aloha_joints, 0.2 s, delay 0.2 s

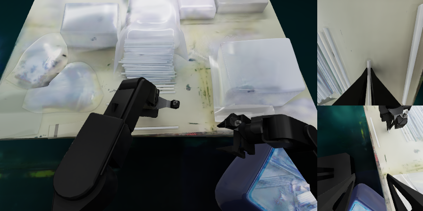R joints -52 31 44 -82 -69 44 73, 486 -86 714, 12 63 -77, 98 -19 0, 74. L joints 79 -9 -85 27 22 -68 -26, 631 136 623, 18 -8 -98, -97 12 -19, 6. Camera 331 123 1280, 43 -2 -90, -2 -100 2
[1.375, -0.156, -1.490, 0.478, 0.377, -1.180, -0.454, 0.06, -0.901, 0.535, 0.763, -1.434, -1.206, 0.767, 1.270, 0.74]

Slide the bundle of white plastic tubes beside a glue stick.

[1.306, -0.180, -1.362, 0.647, 0.638, -1.073, -0.861, 0.00, -0.901, 0.535, 0.763, -1.434, -1.206, 0.767, 1.270, 0.75]
